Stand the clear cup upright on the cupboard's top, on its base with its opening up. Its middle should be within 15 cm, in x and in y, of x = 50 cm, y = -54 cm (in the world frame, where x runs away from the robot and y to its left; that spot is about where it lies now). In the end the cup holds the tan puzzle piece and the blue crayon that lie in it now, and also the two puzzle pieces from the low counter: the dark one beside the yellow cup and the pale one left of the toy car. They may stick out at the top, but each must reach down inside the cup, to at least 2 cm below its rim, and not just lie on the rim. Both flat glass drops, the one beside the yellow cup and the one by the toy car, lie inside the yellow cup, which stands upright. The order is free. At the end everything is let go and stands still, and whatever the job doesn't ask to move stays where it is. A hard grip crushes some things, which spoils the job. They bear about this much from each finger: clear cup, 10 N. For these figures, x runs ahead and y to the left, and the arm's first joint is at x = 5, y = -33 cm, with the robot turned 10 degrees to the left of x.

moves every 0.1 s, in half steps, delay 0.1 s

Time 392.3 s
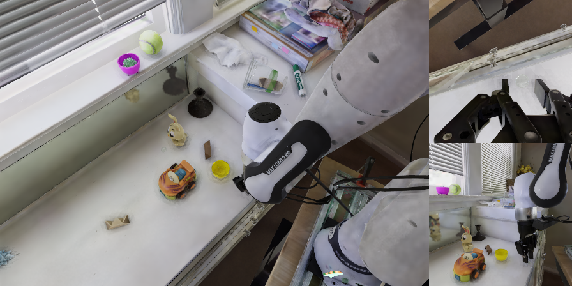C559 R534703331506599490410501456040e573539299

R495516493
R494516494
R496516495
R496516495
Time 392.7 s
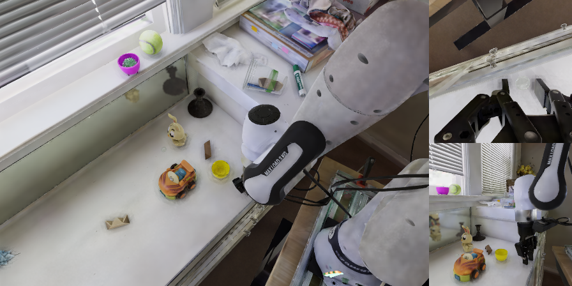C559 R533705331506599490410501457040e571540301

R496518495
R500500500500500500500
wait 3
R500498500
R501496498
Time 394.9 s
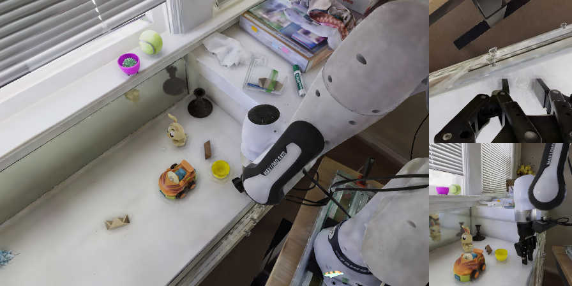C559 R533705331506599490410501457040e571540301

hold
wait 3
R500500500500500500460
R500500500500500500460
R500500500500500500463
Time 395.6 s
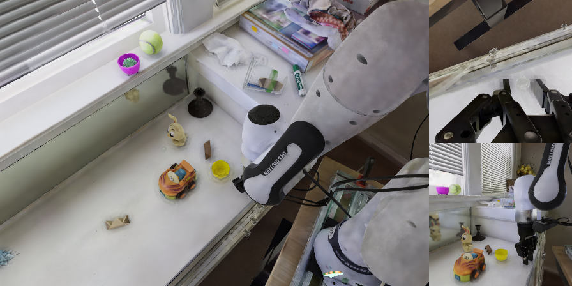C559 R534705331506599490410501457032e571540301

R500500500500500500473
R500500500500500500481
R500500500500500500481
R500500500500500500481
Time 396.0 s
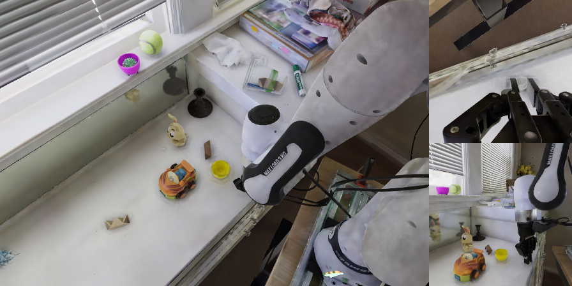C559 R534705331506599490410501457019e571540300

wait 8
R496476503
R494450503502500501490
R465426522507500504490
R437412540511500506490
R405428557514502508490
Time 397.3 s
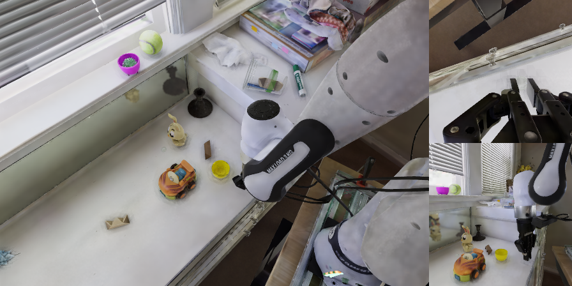C559 R531698333505600491410501457019e576538296

R383450568514502508490
R383484563511500506490
R389512557508500502490
R415538542
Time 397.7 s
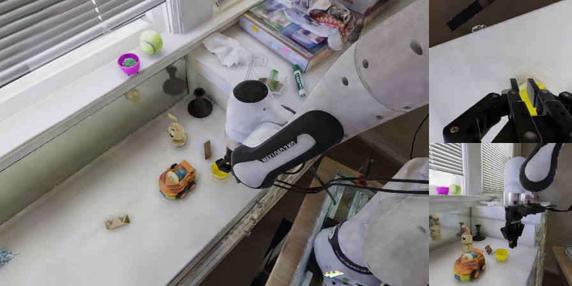C559 R516688342499600499410499457019e577538294

R435556531
R455554519
R468544512
R475532509
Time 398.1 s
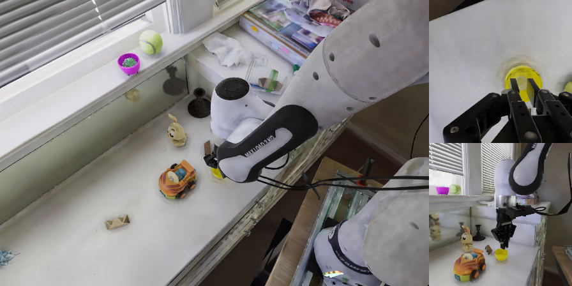C559 R511692345501600499410500457019e571539299

R478524506
R478520506
R479520505
R482520504
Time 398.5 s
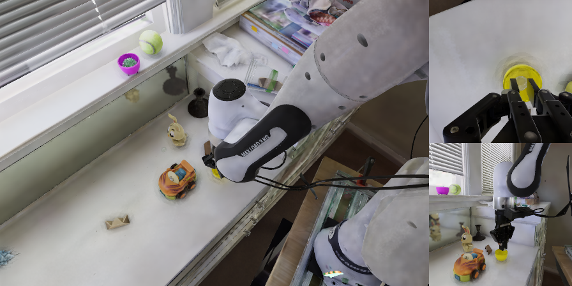C559 R509693345501600499410500457019e569540301

R489516503
R494510503
R498502504
R501498503
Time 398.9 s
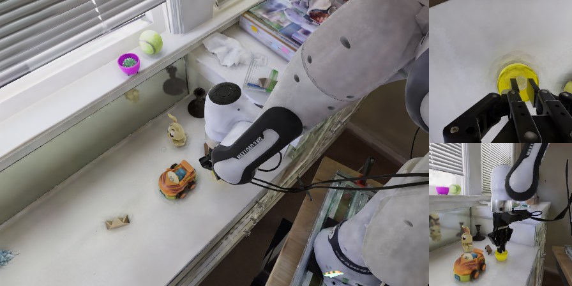C559 R507696345501600499410500457019e567541303

R504494502
R504494500
R504494500
R504496500
R504496500
R504494500
R505496498
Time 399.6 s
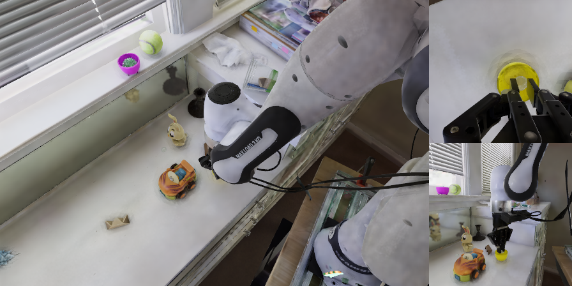C559 R507696346501600499410500457019e566542303

R504496497
R504496497
R504496497
R505498496
R505498496
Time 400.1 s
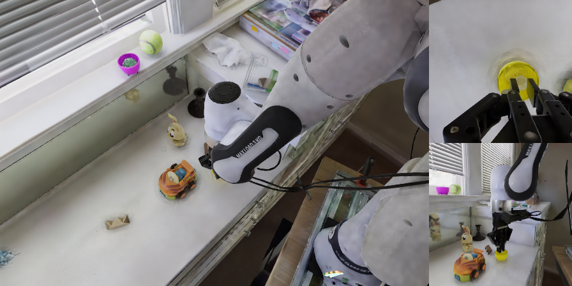C559 R507696346500600499410500457019e567542303

R504500497
hold
hold
hold
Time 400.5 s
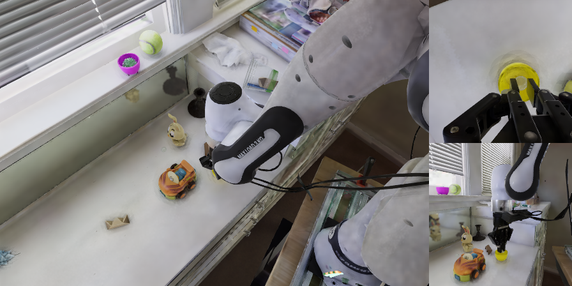C559 R508695346500600499410500457019e567541303

hold
R500500500500500500515
R500500500500500500515
R500500500500500500515
R500500500500500500508
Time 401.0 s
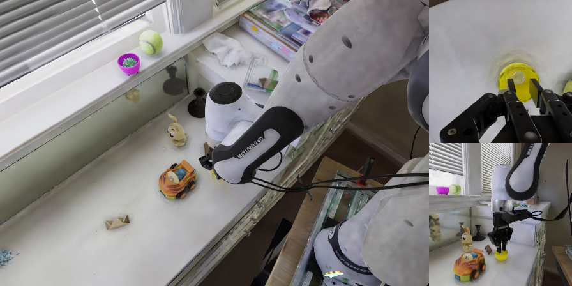C559 R508695346500600499410500457034e567541302

R490470506504508502500
R479440509506518501500
R432422529512538502500
R387412543516554500500
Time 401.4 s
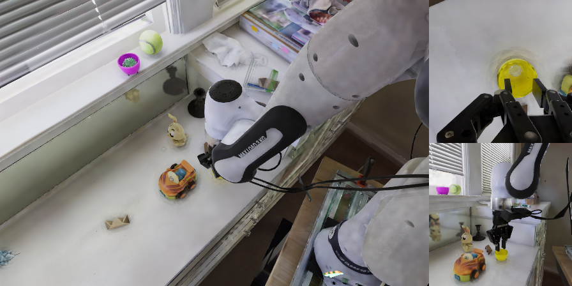C559 R506691348499600502407500464034e568541301

R344436556521568500506
R319466563521576500506
R313508566519576499500
R312546568517576498500
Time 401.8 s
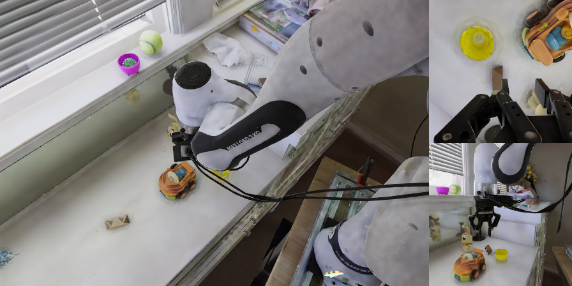C559 R488679355499599513400500493040e567541300

R334576566514566496500
R356594562515556494500
R396594548510540494500
R429588534508528493500
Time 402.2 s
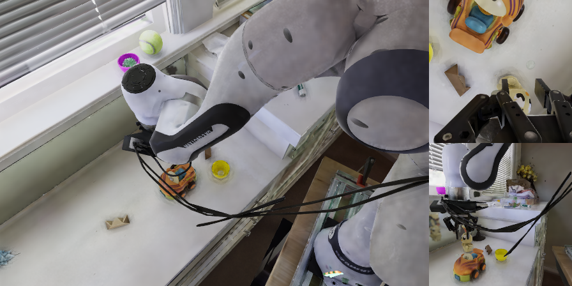C559 R464685363504598520404498527040e549550307

R458564523506518494500
R476542514506510494500
R484526507503506495500
R489518503503502495500
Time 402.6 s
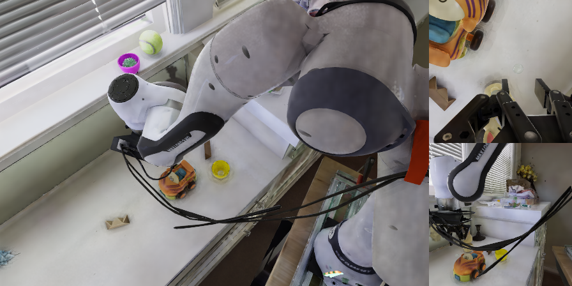C559 R460691365506598521406498534040e542556310

R490518501
R493520501
R494520499
R494518499
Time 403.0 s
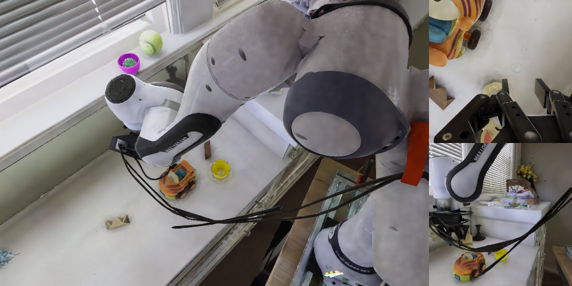C559 R460691365507597522406499534040e540557310

R496510500
R499504502
hold
R502496501
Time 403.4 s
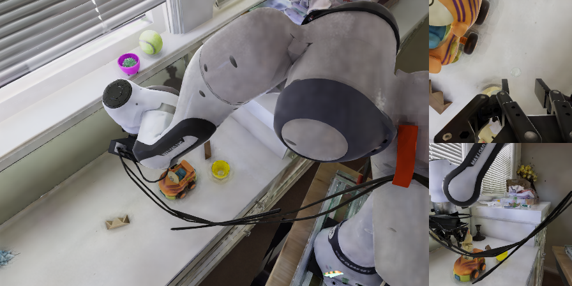C559 R459693366508597523406500534040e538559310

R503496499
R502496496
R504496497
R504496497
R504496497
R504496497
R504496497
R504496497
R504496497
R504496497
R504498497
R504500497
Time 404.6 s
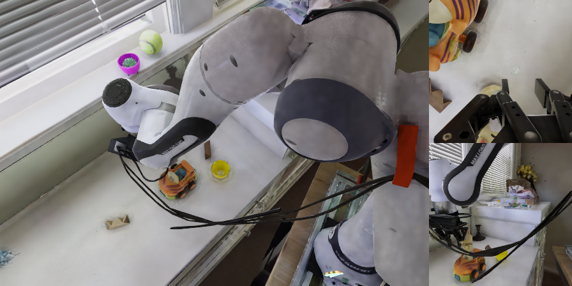C559 R459693366508597523406500535040e539559310

R504500497
R502502496
hold
hold
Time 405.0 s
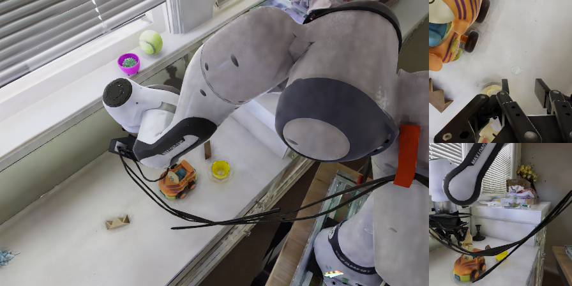C559 R459693366508597523406500535040e539559310

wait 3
R500514504
R501526510
R503542515
R499554518
R495558518
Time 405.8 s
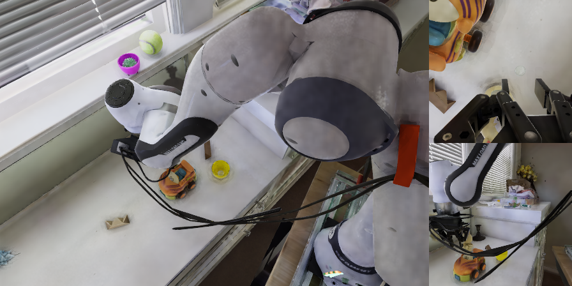C559 R461695366509597522406501535040e538559310

R490558515
R488548514
R485538515
R484530516
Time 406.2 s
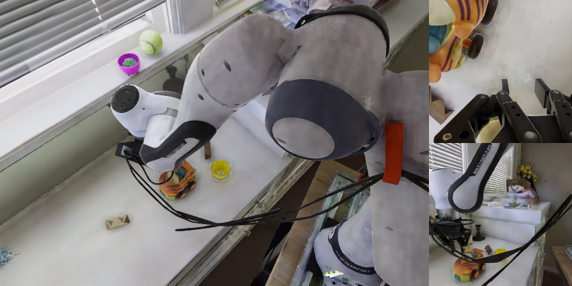C559 R462701366509597521406501535040e537561311

R483526518
R483524518
R483524518
R483522518
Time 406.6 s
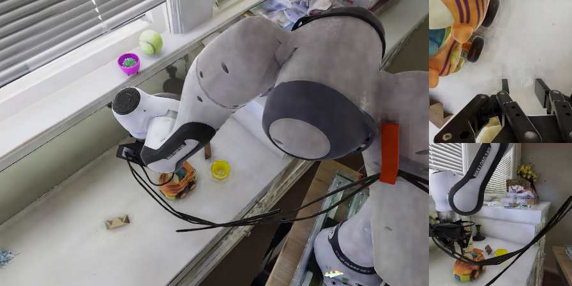C559 R462702366509597521406501535040e536562312

R483520518
R483518518
R483518518
R486516517
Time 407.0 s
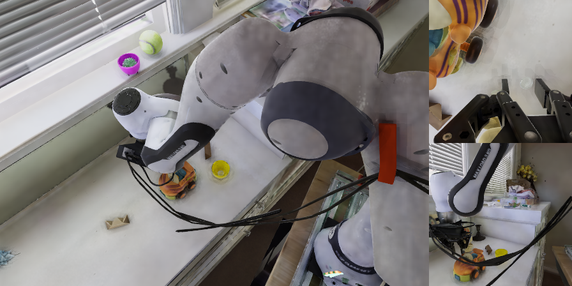C559 R461703366508597521406501535040e535563312

R489512512
R492506507
R495500502
hold
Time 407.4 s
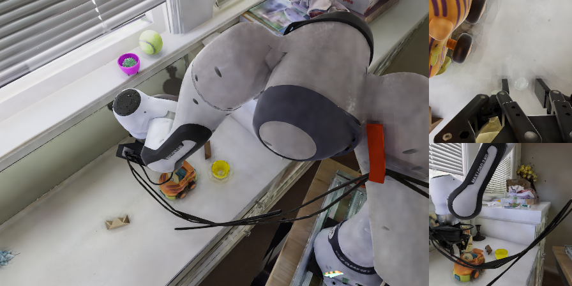C559 R460705368508597522406500534040e534565313

R502496496
R504496497
R505496498
R505496498
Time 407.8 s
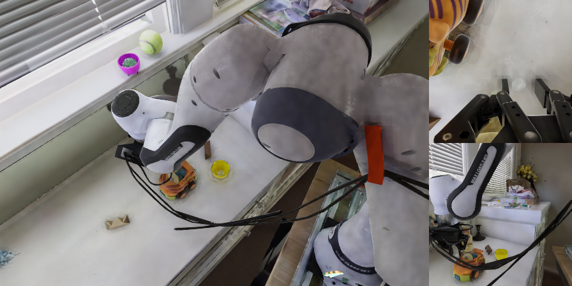C559 R459705368508597523406500534040e534565313

R505496498
R506496497
R505496496
R505498496
R505498496
R505498496
R505496496
R504496497
R504496497
R503496499
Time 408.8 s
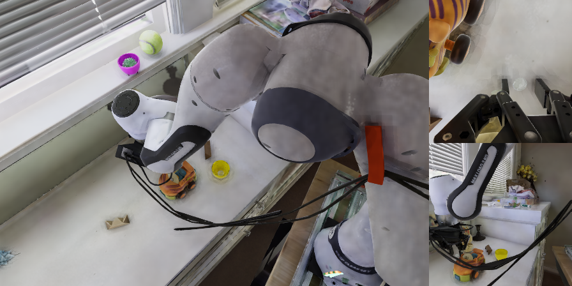C559 R460705368508597522406500534040e534565312

hold
hold
hold
hold
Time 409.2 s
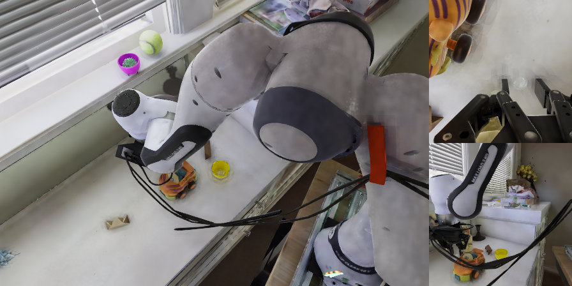C559 R460704368508597522406500534040e534564312

hold
R500502500500500500460
R500502500500500500460
R500502500500500500463
R500500500500500500473
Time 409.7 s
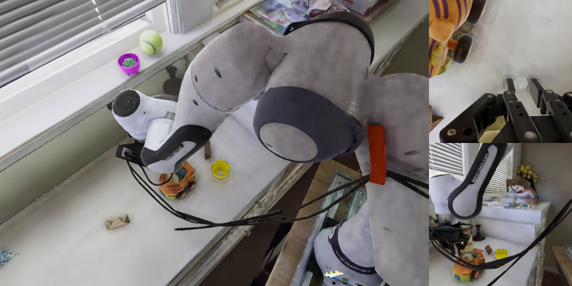C559 R460704368508597522406500534019e534564312

R500500500500500500481
R500500500500500500481
R500500500500500500481
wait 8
R505474498497498501490
R509448496
R539412483493492501490
R567382469488488500490
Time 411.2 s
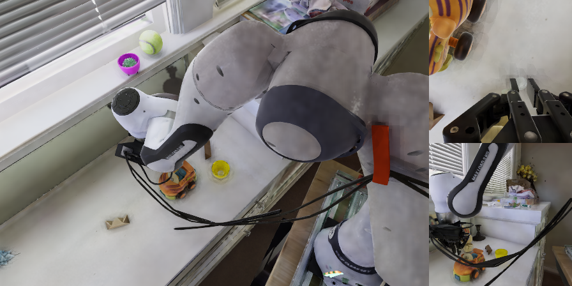C559 R460700368508597523406499534019e538561311

R602370451483482502490
R626368437479480505490
R646380425477478505490
R657394418477476505490
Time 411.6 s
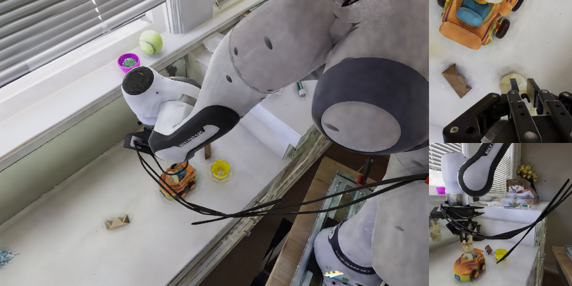C559 R474683363506598517404501527019e553549306

R664426414478476506490
R662454413480476507490
R643508423483478506490
R620552436484480509490
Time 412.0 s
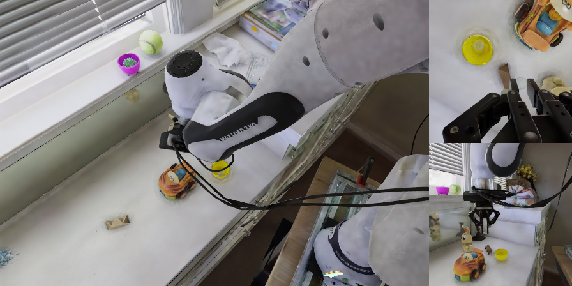C559 R498675352505600508401504516019e571539298

R577588460485482510490
R546608479488484509490
R516598500491488509490
R496586511494492506490
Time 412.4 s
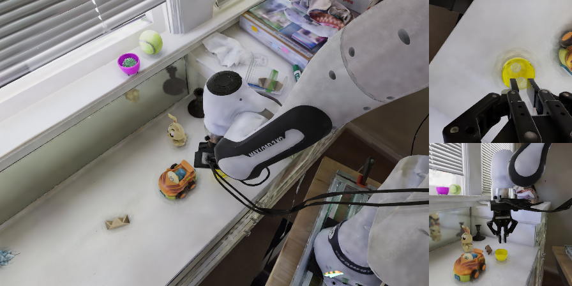C559 R509686344502600501400502509019e575538296

R485558519497494505490
R481534522499496506490
R479516525499498506490
R478504527501500507490
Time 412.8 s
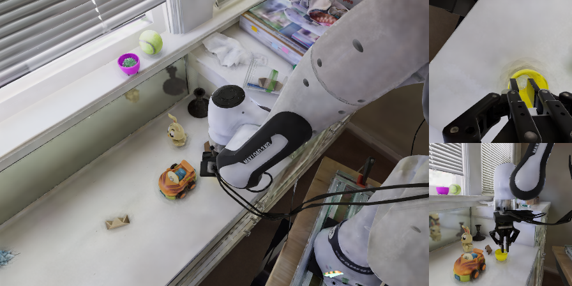C559 R511695343502600499400502506019e569540300

R478502527502500505490
R478502527
R483504523
R488506514
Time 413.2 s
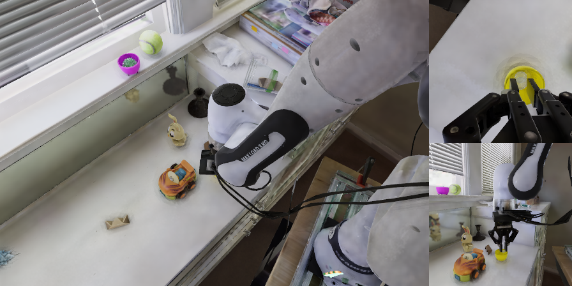C559 R509695345500600500400500506019e568541301

R493506508
R497504501
hold
R500498496
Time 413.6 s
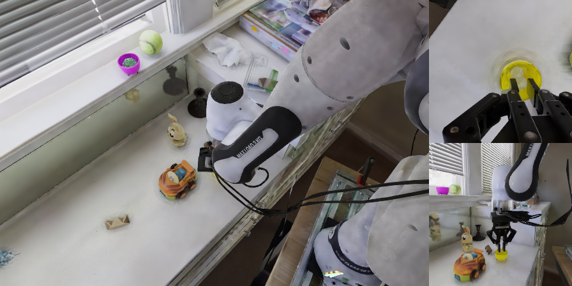C559 R508696347500600500400500506019e566541302

R500496496
R500496496
R500496496
R500496496
R502496496
R501496498
R501496498
R501496498
R501496498
R501496498
R503496499
R504498497
R504498497
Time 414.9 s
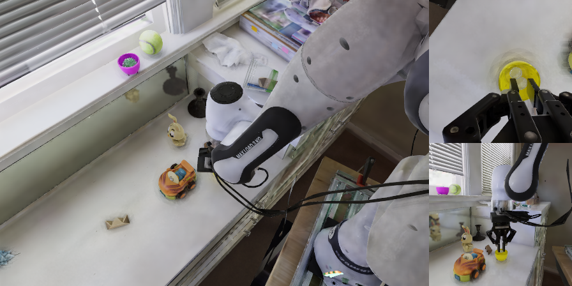C559 R508695346500600500400500505019e566541302

R504500497
R504500497
hold
hold
hold
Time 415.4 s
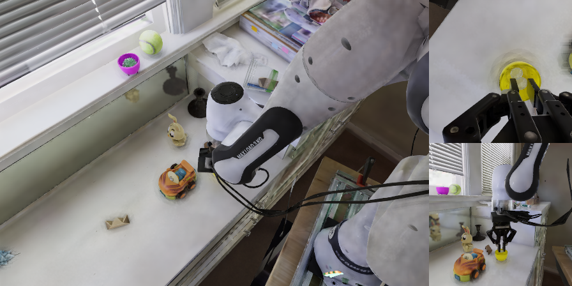C559 R508695346500600500400500505019e567541302

hold
hold
R500500500500500500515
R500500500500500500515
R500500500500500500515
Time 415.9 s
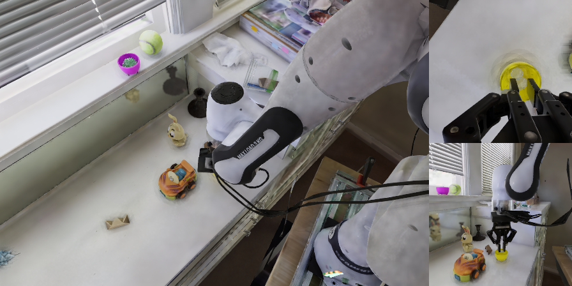C559 R508695346500600500400500506026e567541302

R500500500500500500507
R509470512498492499500
R519442524496484498500
R532392541495468497500
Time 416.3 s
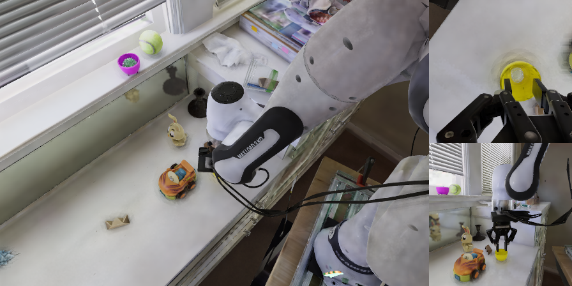C559 R509694346500600499400500504034e570540300

R543350555493454496500
R548322565491444495500
R552310567491436495500
R555310569491430495500
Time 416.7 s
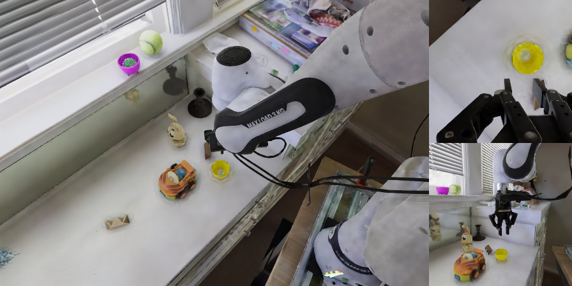C559 R515672354503600495402502482034e583537293

R557316570490426492500
R559322576491424491536
R557326579490424490536
R557330586490422490533
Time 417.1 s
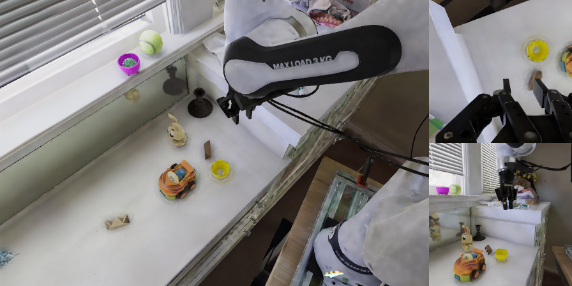C559 R522647362507599492412503453041e594536286

R557334591490422490524
R559344596491426488515
R560354602491430488506
R557390600492440489500
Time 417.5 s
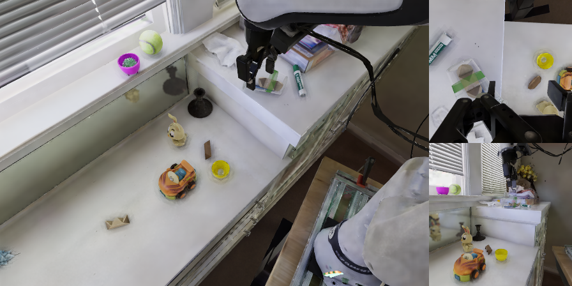C559 R532622372513599491435502424071e597536285

R551424601492448489500
R542498594493454487500
R533556585493456487500
R520594568493460487500
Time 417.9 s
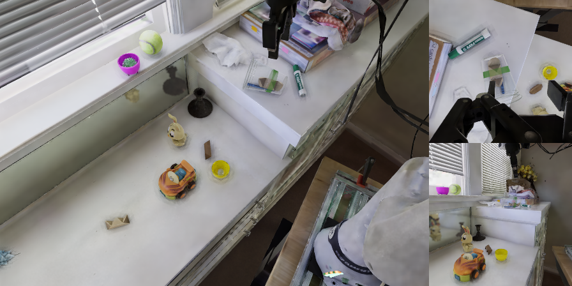C559 R541611382517598492457500410070e596536288

R508610557497462489500
R501594544498470492500
R500570534501476494500
R498550529502482496500
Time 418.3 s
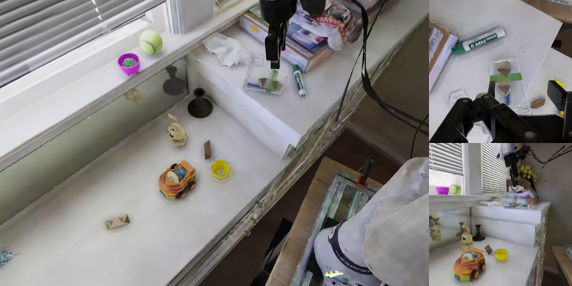C559 R543623386521597491468498405070e592536292

R498538529504484497500
R499528527504488497500
R499522527504490497500
R498518529504490497500
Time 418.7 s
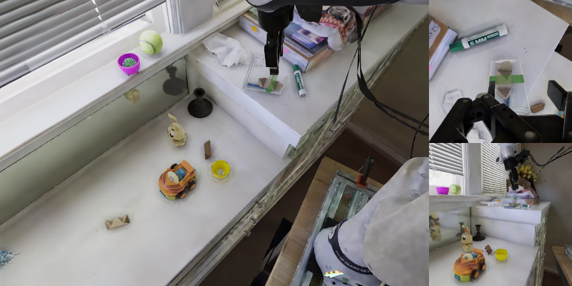C559 R543627386522597491472497404070e591536293

R498516529505492498500
R498516529505492498500
R498516529505492498500
R498514524504494497500
